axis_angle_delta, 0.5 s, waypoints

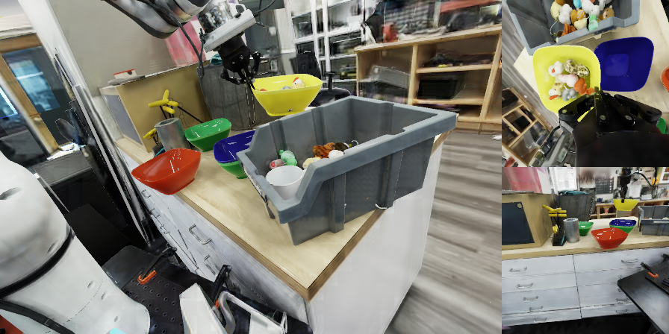R 590 -57 240, 20 -19 -96, -53 81 -27, 3. Camera -20 -419 357, 72 52 -46, 47 -85 -22

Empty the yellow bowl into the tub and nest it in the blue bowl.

position: -2.9 0.2 8.6; rotation: 0.31 0.11 -0.95 43.1; gripper: 0.0
